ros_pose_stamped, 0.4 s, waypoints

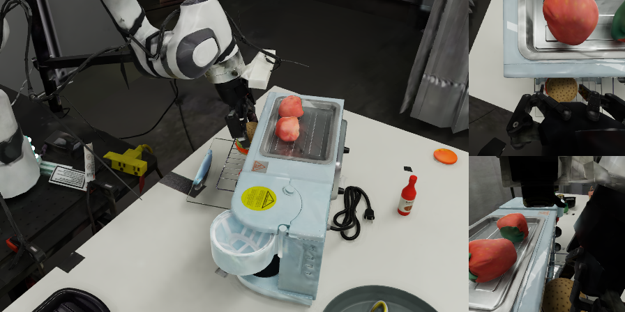R 426 378 130, 32 12 -94, 35 -94 -1, 84. Camera 931 -453 860, -43 64 -63, 83 55 -1
pose: {position: {x: 0.4255, y: 0.3777, z: 0.1303}, orientation: {x: -0.970, y: -0.173, z: -0.170, w: 0.033}}
gripper: {position: 0.0837}

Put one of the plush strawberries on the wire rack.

pose: {position: {x: 0.4070, y: 0.3652, z: 0.2181}, orientation: {x: -0.974, y: -0.144, z: -0.175, w: 0.023}}
gripper: {position: 0.0841}
